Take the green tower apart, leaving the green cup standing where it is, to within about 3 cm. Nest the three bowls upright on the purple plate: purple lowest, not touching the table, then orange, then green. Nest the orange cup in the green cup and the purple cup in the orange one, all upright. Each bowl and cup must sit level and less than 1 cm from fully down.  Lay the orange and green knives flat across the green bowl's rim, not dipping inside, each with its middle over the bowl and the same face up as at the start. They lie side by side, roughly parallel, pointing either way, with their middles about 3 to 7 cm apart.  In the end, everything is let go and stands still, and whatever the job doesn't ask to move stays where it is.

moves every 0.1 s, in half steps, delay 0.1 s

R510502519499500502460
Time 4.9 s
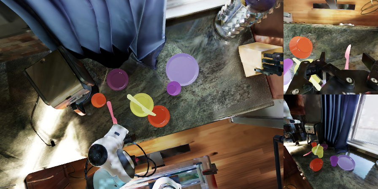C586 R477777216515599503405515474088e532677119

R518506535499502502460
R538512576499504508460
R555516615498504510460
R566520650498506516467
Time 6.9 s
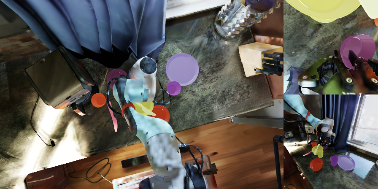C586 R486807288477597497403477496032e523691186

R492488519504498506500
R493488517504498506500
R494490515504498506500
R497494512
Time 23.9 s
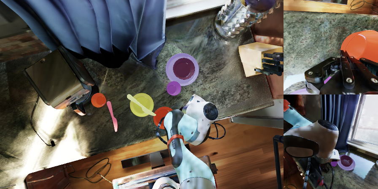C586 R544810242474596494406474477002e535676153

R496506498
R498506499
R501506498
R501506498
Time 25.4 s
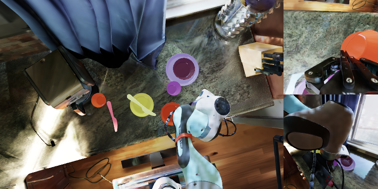C586 R556797248476597495405476480002e537676153

R624410620498494504498
R596418641497492503498
R574420658497492503498
R539420674497490503498
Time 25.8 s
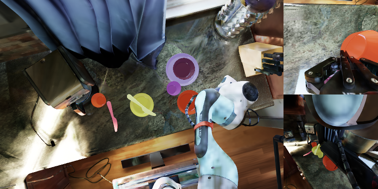C586 R572784261476597497405476482002e541678160

R516420684496492505498
R494440679496494505498
R479458675496496505498
R472502653
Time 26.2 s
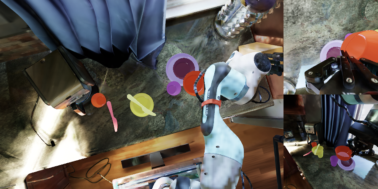C586 R577771285476597495405476479002e547688179

R471536635
R473586608
R476620585
R480634561
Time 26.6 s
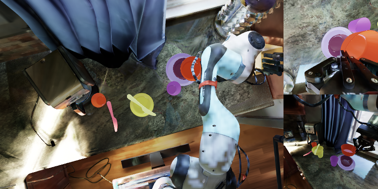C586 R575777301476597493405476479002e550700194

R482634544
R482604534505498504498
R482576523506498502498
R480538518507496503498
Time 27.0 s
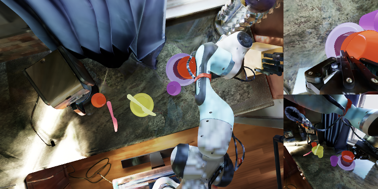C586 R575798306476597492405475481002e552708201

R479512513507496503498
R478496512507496505498
R478492511507496505498
R478492511505494504498
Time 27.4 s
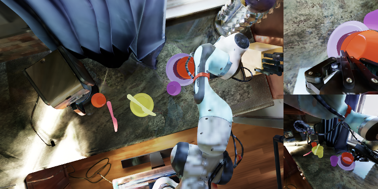C586 R575802307476597492405475481002e552710202

R479492509505494504498
R484492508506494502498
R491494505
R498494499
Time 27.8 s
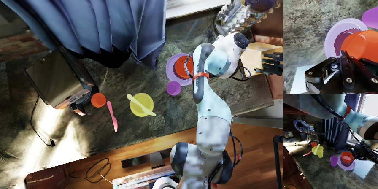C586 R572802308475597494406474479002e551710202

R502496494
R503500493
R500502494
R500502496
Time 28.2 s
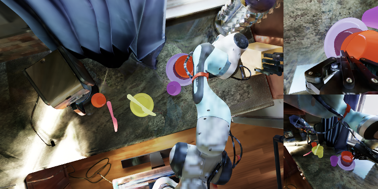C586 R573801308475597494406474478002e551709202

hold
hold
hold
hold
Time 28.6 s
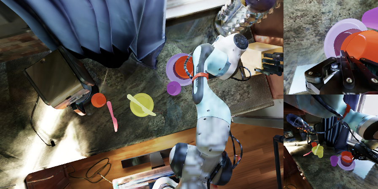C586 R572801308475597494406474478002e551709201

hold
R502518505
R503536508
R501550507
R501558507
R501560509
R501556509
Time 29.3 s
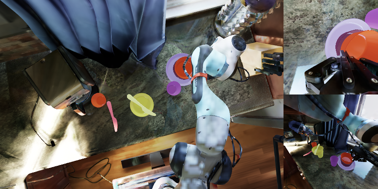C586 R573805307475597494406475478002e551709202

R500538511
R500524511
R500514511499500502518
R498510510499500502518
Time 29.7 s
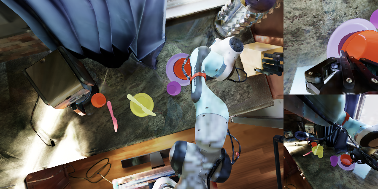C586 R573811307476597494406475478003e551711203

R498510510499500502517
R500510511499500502506
R505484513
R512458513
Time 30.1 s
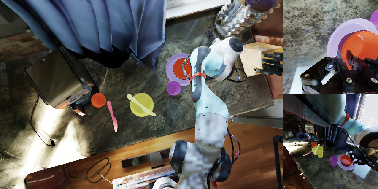C586 R573812308475597494406474478020e551712203

R518428509
R523406503499498502500
R501404481497496501500
R475408462497492501500
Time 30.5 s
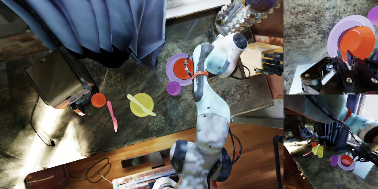C586 R574804310475597495406475477020e551711203

R426420427496482500512
R385432399494474498512
R356446372494464498510
R344454357495458496500
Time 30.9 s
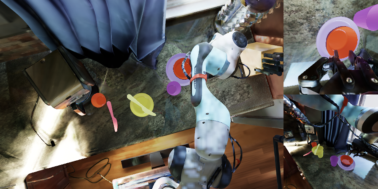C586 R564793306473596494409473470032e548704198

R346460349496456494500
R353464345499454493500
R359468348501456492500
R364468352501458492500
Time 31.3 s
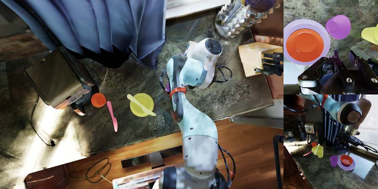C586 R538787291474596486418471451032e539691186

R381474363503466493500
R399478377503472493500
R434496402504482491500
R463512422504488491500
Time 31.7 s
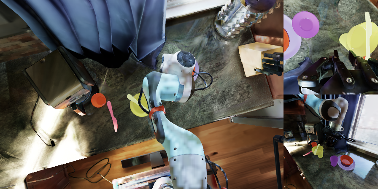C586 R516782275477596482428471438032e533683173

R490516446503494493500
R506514464503496493500
R514506476503498493500
R515502480502498494500
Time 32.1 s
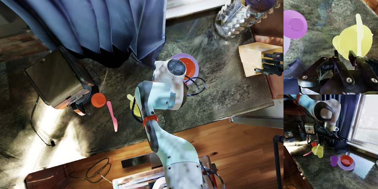C586 R511784269478596481430471435032e532681168

R514498482502498494500
R514498482502498494500
R513498484502498494500
R511498489
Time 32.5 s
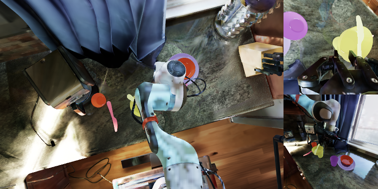C586 R512784268479596482430473435032e531680167

R507498494
hold
hold
hold
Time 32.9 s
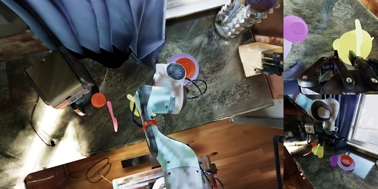C586 R513784267481597482430474434032e531679165

R500502504
R500502504
R500502504
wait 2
R498502504
R498502504
R493524501
R488548502
R486562498
R486568492
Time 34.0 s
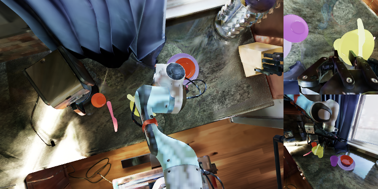C586 R513787267481597483429474434032e531680166

R487558490
R487546488
R490526492
R492512493
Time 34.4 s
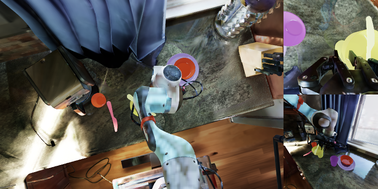C586 R512796266481597482429474434032e531681169

R493504495500500500468
R493500495500500500468
R493500495500500500471
R493500495500500500481
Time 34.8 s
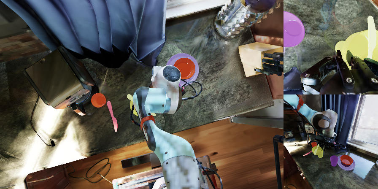C586 R512797266481597482429474434014e531681170

R495500496500500500492
R495500496
R495500496
R497500497
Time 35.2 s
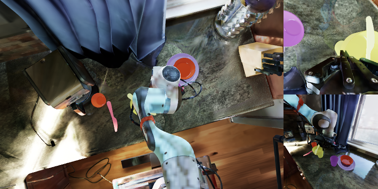C586 R511797266481597482430474434002e531681170

R499484497
R502468496
R502446496
R503426497
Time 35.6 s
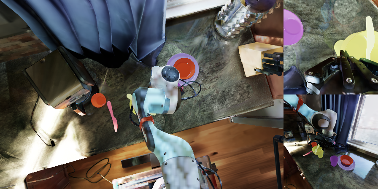C586 R510796266482597482430475433002e531681169

R502422494
R502426496
R502446496
R501466498
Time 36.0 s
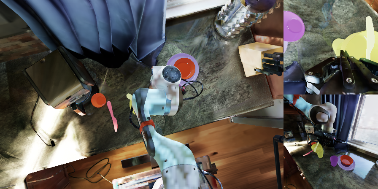C586 R511788266482597484430476432002e531679165

R503478499496504500498
R503484499495504502498
R502484501495504502498
R500484500495504502498
